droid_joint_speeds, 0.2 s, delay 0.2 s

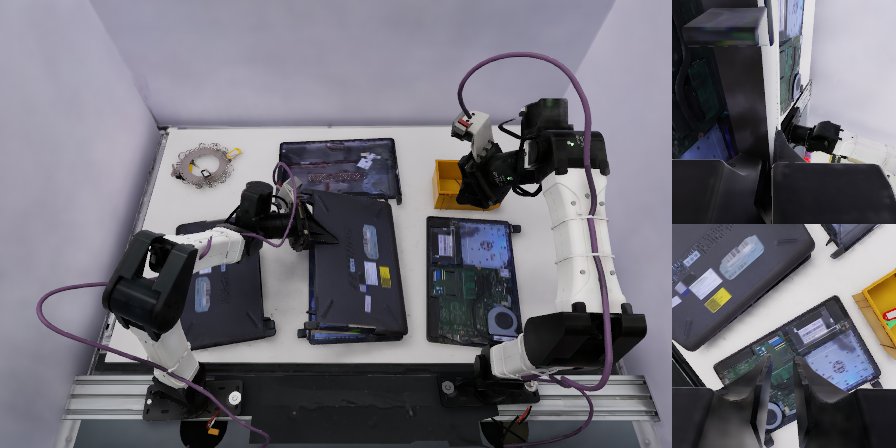R joints -5 83 98 -78 -36 -45, 295 -249 298, 42 56 -72, 77 -64 -4, 20. L joints -25 103 51 20 48 -59, 312 4 124, 21 -91 -36, -2 -38 93, 2. Camera -165 -11 950, 53 0 -85, -4 -100 -3

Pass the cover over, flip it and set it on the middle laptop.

[0.00, 0.00, 0.00, 0.00, 0.00, 0.00, 0.79, 0.00, 0.00, 0.00, -0.01, 0.00, 0.02, 1.00]
